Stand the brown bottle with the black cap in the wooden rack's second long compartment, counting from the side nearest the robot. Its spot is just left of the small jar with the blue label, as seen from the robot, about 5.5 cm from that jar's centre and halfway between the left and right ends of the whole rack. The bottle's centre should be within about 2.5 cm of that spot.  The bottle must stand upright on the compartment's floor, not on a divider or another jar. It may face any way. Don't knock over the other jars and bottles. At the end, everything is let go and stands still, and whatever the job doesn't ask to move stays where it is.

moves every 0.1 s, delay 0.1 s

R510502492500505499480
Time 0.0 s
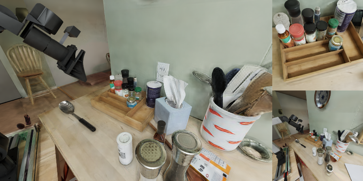C529 R441544362556569546565498424074

R521504485501510498480
R532507477501515497492
R537511473501517497509
R536515473500516499500
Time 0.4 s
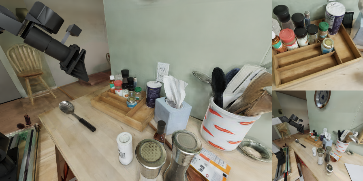C529 R448544358562566542558498419055

R536516474500516499500
R538517474501516499500
R538521476500516500500
R539523475500517500500
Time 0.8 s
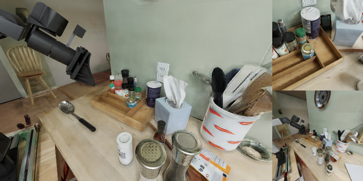C529 R459544349571563533544497410053

R539522475500517500500
R538521475501517500500
R539521473501517500500
R539521473501517500500
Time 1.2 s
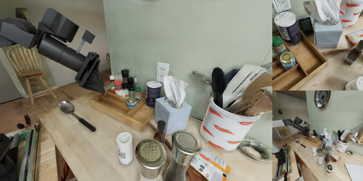C529 R470547341577561521529497404053

R537520473501517500500
R538519473501517499500
R538516474501517498500
R537513475501517497500
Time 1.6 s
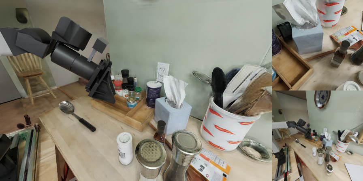C529 R481552333580560509513498401053

R529508481501513498500
R525505484501511498500
R522504485501510498500
R521505486501510498500
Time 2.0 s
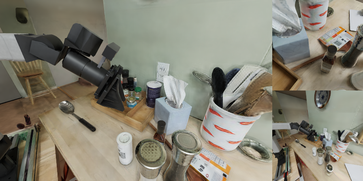C529 R489554327582558500501498400053

R518509486501509499500
R516510488501508500500
R514509489501506500500
R513508491500506500500
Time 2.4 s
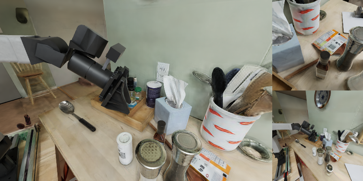C529 R494555324583556495494499400053

R512507491500506500500
R512507492500506500500
R511508492501505501500
R509509492500504501500
